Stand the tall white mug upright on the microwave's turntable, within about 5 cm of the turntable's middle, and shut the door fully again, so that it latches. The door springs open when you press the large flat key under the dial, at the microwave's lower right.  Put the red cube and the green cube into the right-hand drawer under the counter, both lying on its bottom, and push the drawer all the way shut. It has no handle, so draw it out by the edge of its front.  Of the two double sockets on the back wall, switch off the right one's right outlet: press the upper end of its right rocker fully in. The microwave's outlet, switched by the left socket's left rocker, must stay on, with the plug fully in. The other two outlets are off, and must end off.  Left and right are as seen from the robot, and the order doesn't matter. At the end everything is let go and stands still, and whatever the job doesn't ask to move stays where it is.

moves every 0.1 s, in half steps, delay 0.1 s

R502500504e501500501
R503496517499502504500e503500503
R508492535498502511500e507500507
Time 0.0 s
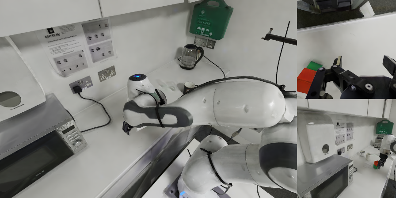C542 R486661361491600497420491440087e580563289

R518486560495504520500e513500509
R529482584495506528500e519502512
R541480603496508537500e523504513
R556480617497510541500e529506513
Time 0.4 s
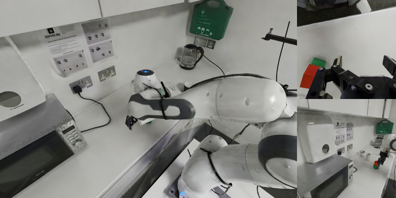C542 R488659369483598496420483443087e582563291

R573482627502514545500e536508511
R594488634505516548500e541512508
R614494636509520549500e547516505
R637502632515524549500e552520499
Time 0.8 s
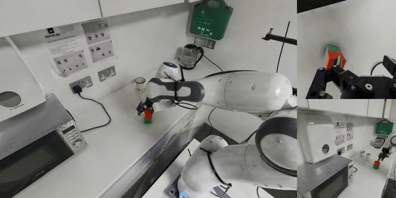C542 R497656387465594497421468448087e585563294

R655510624520528546500e556524495
R671520609523530543500e560528488
R682530592524532539500e560532482
R691540573525534534500e561534478
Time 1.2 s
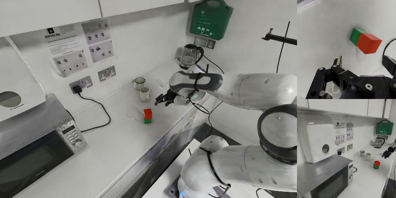C542 R524659410444582512422453458087e592565295

R692550555527536530500e560536474
R690560534526538524500e557538468
R677566514523536519500e554540465
R663568498522534515500e550538464
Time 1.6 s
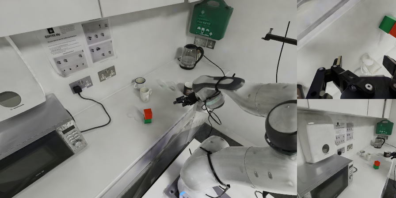C542 R555668419439572532421447468087e599569294

R645566487519532512500e544538464
R625562480516530509500e537534466
R601554476514524505500e531532466
R574542479511520502500e526528472
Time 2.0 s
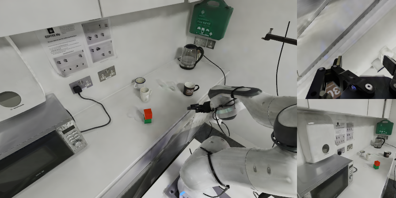C542 R578680417442567546419445478087e604573291

R546526485510514501500e520522475
R522510493509508502500e515518481
R508500500509504502500
R503496503507502501500
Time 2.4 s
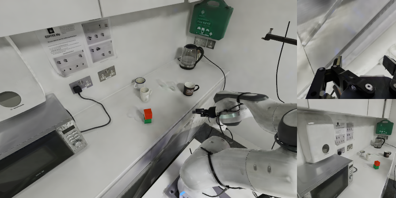C542 R586685415445566551418445482087e605574289

R502494504507502501500
R502494504507502501500
R502494504507502501500
R500496503507502501500
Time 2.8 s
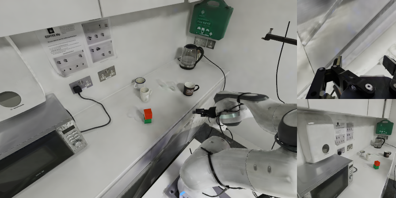C542 R586685415445566551418446482087e605574289

hold
hold
R502494504503500506500e508508494
R508480521505502513500e521516498
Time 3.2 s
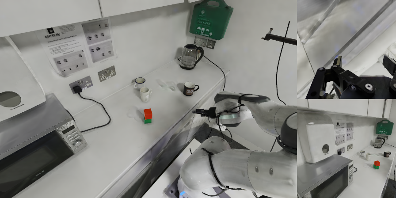C542 R586684415445564554418446481087e607576287

R516464542511502524500e540532501
R527444568516502539500e568554509
R536434591521502554500e593580520
R547436606523502570500e615606535
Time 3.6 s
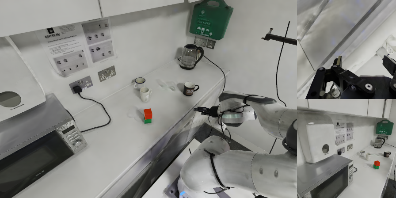C542 R588682418442558557422440481087e610579286

R555456611524502583500e627634554
R561490614523502590500e630658577
R562538609519502591500e624680598
R556592601514504591500e609696620
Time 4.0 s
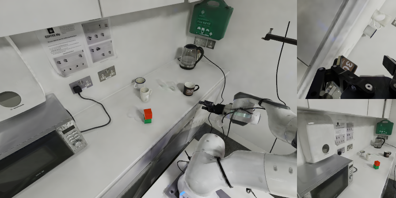C542 R595677432427524564451416476087e628597294

R543642589508504586500e587704635
R527686571502504578500e561706643
R510712551497504568500e534698643
R500718530494502554500e508680636
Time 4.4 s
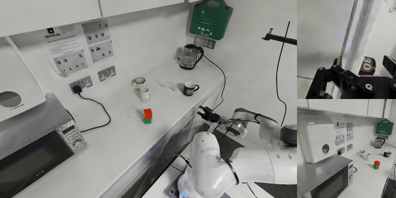C542 R598697441425495566485404477087e640620308

R498702511492502541500e489656621
R501670499493500529500e478624600
R514624497496498519500e476588579
R528568505502498510500e481550556
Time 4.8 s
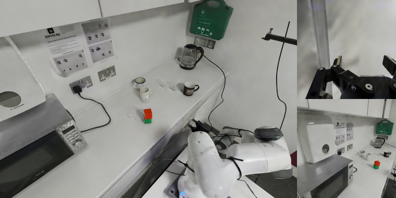C542 R588737438430482569513402487087e640648326

R545516517506498503500e489516536
R553480525507498498500
R556462528510498495500
R553456525508498497500
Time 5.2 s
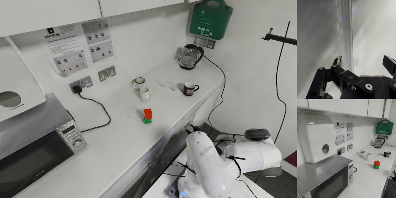C542 R586748436431480570517402489087e638657331

R550456522508496497500
R548456522507496495500
R542462520504496496500
R527470514
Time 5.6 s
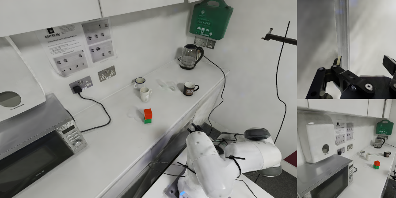C542 R591746438432478570516402486087e638656332

R512480508
R499492501
R494500497
R494504495
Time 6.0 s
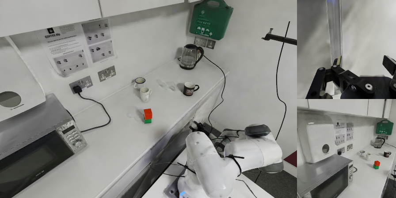C542 R594742440429480568514402486087e638652334

R495506493
R498506493
R501506496
R503504497
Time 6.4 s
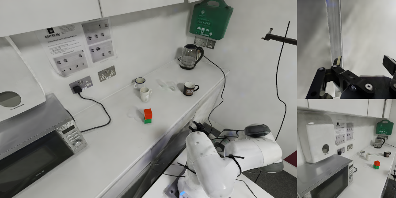C542 R593742440429480568515402487087e638652334

R504502498
hold
hold
hold
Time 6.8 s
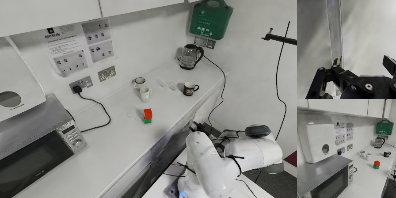C542 R593743439430479568516402487087e638652333

R497500503
R499500504
R499500504
R499500504
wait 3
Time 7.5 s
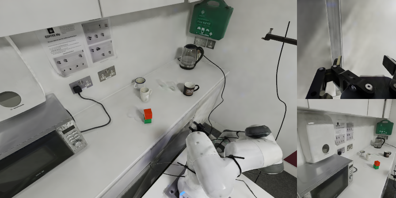C542 R593742439430479568516402486087e638653333

hold
hold
hold
hold
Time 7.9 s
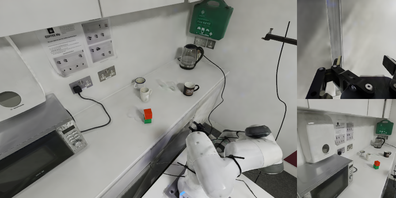C542 R593743439430479568516402486087e638653333

hold
R495504506
R489508512
R481508518
R475508524
R470506529
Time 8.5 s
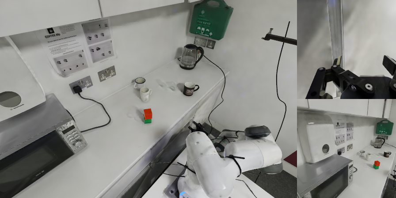C542 R592743441430479569515402486087e638654333

R469504534
R473500532
R477498528e489492536
R488488519e493482531
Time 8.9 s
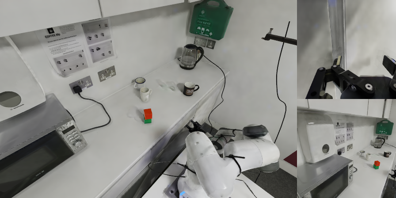C542 R587743444430479568515402486087e637655336

R493480513
R497470503
R503460497
R503464494
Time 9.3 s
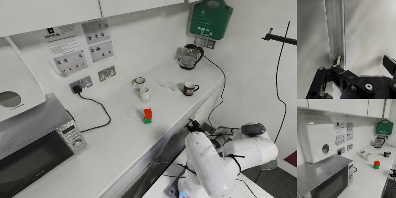C542 R586742447431478569516402485087e636655338

R500470492
R500474492
R500474492
R500474492
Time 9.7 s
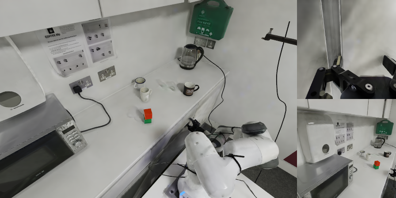C542 R586741448430479569515402486087e637653338

R500474492
R501474490
R501474490
R501474490
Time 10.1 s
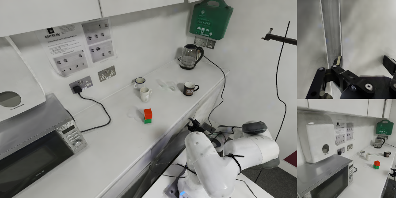C542 R586741448431481570514402487087e637651338

R497474492504496504500
R495474493506498505500
R493474496506498505500
R491474498507498507500
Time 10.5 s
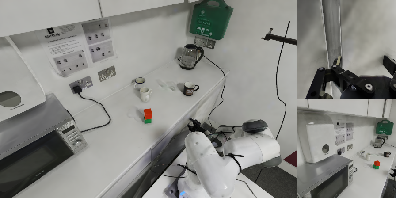C542 R587741447430483569512401488088e637649338

R491474498507498507500
R497474494507498507500
R501476490506498505500
R509474481505498507500
R516474474505498507500
R528474464505498507500
R536474455505498507500
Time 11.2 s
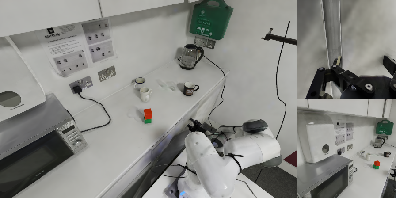C542 R588741446430483569512401488088e637649338

R542474449505498507500
R545474446505498507500
R545474446505496507500
R545474446505496507500
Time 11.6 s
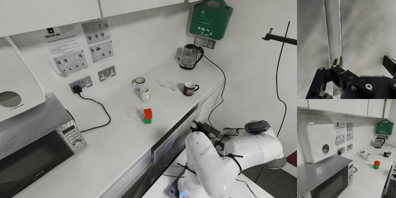C542 R593741440431482570512402487088e638647335

R543474447505496507500
R543474450505494507500e512502446
R543474450505494507500e513504444
R541474450505494507500
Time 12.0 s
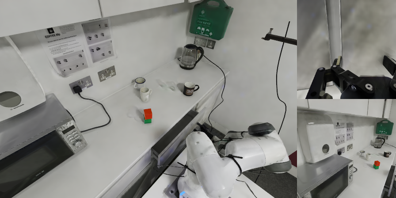C542 R600741434431482571512402487088e640646331

R530474462505494507500
R526474466505494507500
R520474472505492507500
R519474474505492507500e506508464
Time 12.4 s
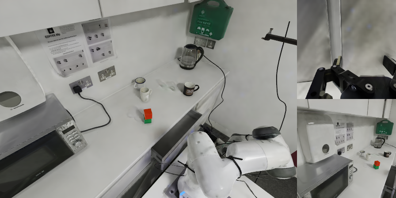C542 R605741429432483571512402487088e641646326

R515474478505492507500e504510463
R515474478505492507500
R515474478506494508500
R513474480506494508500
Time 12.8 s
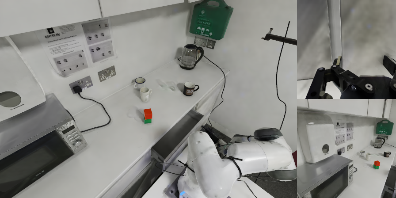C542 R607741426431483571511401488088e641646324

R509474484506494508500
R508474486506494508500
R508474486506494508500
R507474487506494508500e503516467
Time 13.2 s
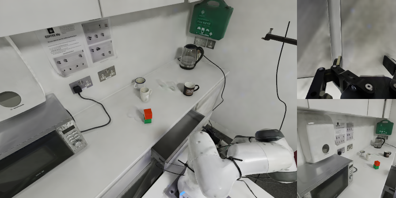C542 R609741425431483571511401488088e641646322

R504474487506494508500e502516469
R502474489506494508500
R501474490506494508500
R498474493506494508500
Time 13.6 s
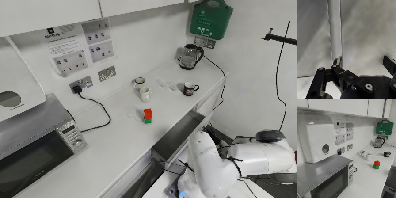C542 R610741424431483571511401488088e641646321

R497474494506494508500
R496474496506494508500
R496474496506494508500
R496474496506494508500
R496474496506494508500
R496474496506494508500
R496474496506494508500
R496474496506494508500
R496490496506494508500
R496506496506494508500
R496536496506494508500
R496566496506494508500
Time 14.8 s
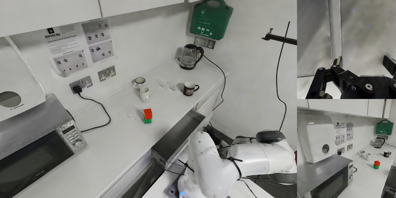C542 R610741424431483570511401488088e641646321

R497576497503496508500
R496588499500496506500
R504588493
R514588488493500499500
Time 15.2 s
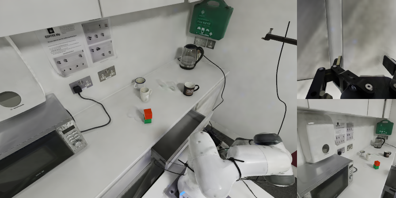C542 R610741423430476568516403482087e641652321

R538584470490502496500
R560580452487502493500
R558578458487504493500
R561558461486504492500
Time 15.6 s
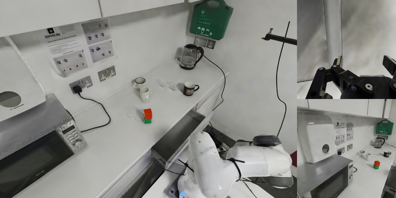C542 R612741418430472565519404479087e641654319

R554542465484504488500
R544516470479502475500
R537494472477502463500e511402453
R526480478474502449500e506366449
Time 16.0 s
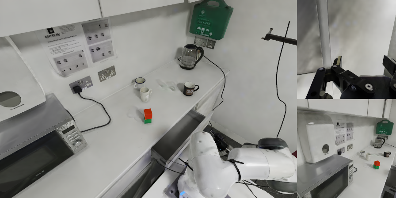C542 R619734412431471566519404478087e641649313

R519476485473504437500
R512480490473506432500
R507484493475506427500
R503490497476504426500
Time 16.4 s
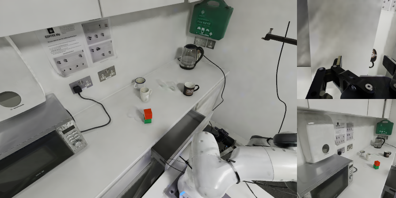C542 R620720410426487567501402481087e641627307

R507490501479504426500
R512488508483504427500e442358501
R516486512484506428500
R520484516487506428500
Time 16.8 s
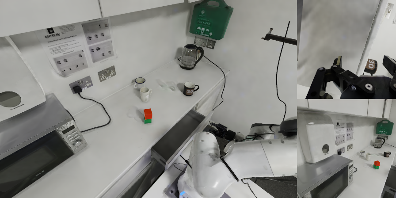C542 R614709409423509564476404485087e634604306

R523482519489506427500
R529478521491504427500
R533472523493502425500
R548488522495506438500
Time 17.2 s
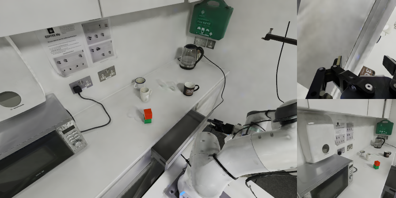C542 R607700409426529560454413485087e622585308

R560506520495508452500
R573520521497512465500
R582524527500514473500
R585524535505514477500
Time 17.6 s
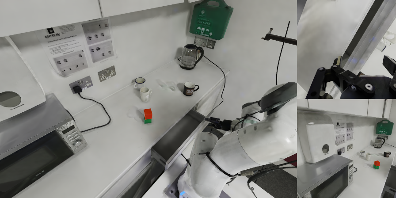C542 R604697407429542556442420487087e610574311

R585522541506514479500
R577518541505514483500
R564514537505512488500
R545514528504508493500
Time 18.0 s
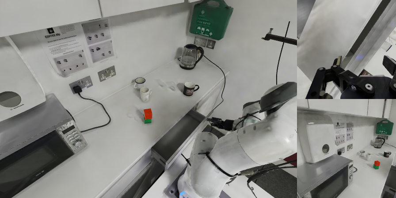C542 R610698409433546559436424487087e610574311

R528514517503506497500
R513514509
R503510503
R498506496
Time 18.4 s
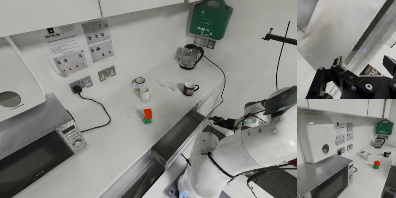C542 R615699412437546562434425488087e613576310

R498502493
R500500492
R500500492
R498500493
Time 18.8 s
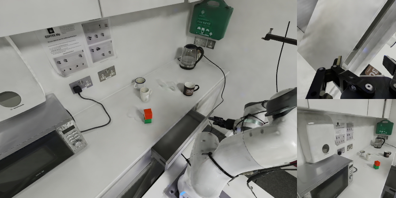C542 R614700413437545563435425488087e614578309

R498500493
R498498493
R500498494
R500498494
R497498494
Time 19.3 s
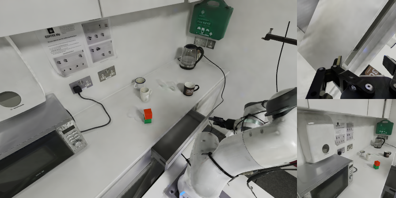C542 R615700413437546562434426488087e614577309

R496500496
R496500496
R494500497
R496500499
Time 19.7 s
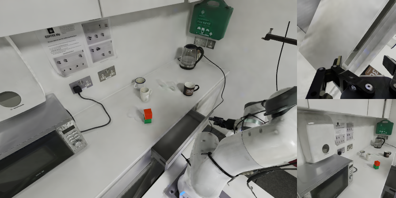C542 R615700412437547562434426488087e614577310

hold
hold
hold
hold
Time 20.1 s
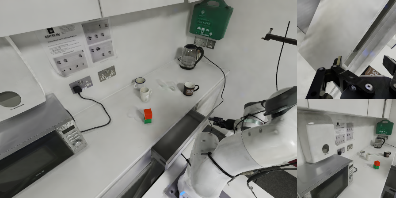C542 R614700412437547562434426488087e613577310

R497496503500498500500e497498503
R486488512503494497500e494496503
R468476522505486494500e490492505
R445460539508476491500e486490506
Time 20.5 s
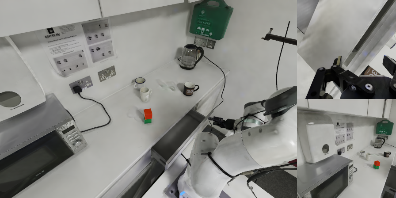C542 R613699412436546561435425487087e613576310

R421442550511466485500e482486508
R402428556513458482500e478482507
R386416555515452481500e470478505
R372410550516446477500e466476504
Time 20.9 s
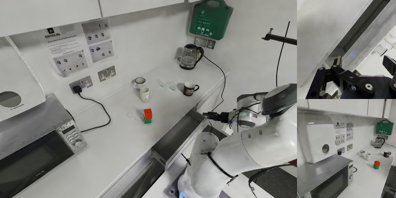C542 R601692420428547552434430472087e611575311

R360408542519442474500e462474503
R350404533520438469500e459472500
R341406522521434465500e456470497
R335410508521432462500e452470496
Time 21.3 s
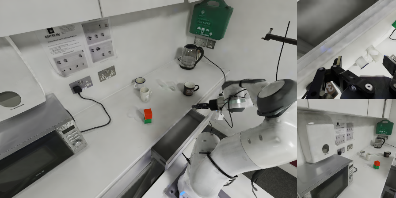C542 R579678427421553532439442446087e606571313

R333414495524430459500e449470494
R337420482524430457500e447470489
R342428471525430455500e447472487
R350436462525432455500e447474484
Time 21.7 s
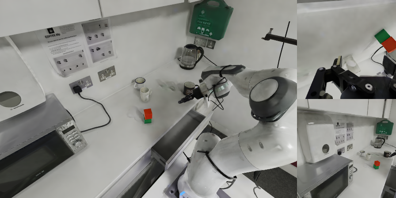C542 R552665426426567509454460421087e598566314

R360444455528434455500e448476479
R369452450528436455500e448478477
R380458447528440455500e451482474
R392464446528444458500e455484472
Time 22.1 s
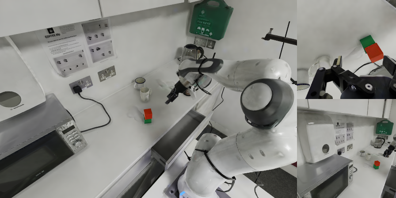C542 R529658419444582493478478405087e589563312

R405468447527448462500e459488470
R417472451527452465500e465490470
R429474456524458468500e469492471
R440478461523464472500e475494471
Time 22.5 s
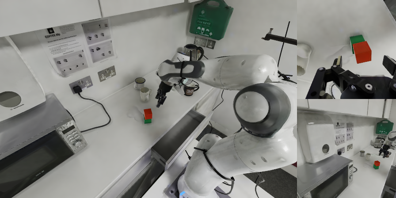C542 R514656410465593490502490401087e582560310

R453478468520470478500e481496474
R467480477516476485500e488498475
R480480487514484491500e495500479
R490482496511492497500e501502482
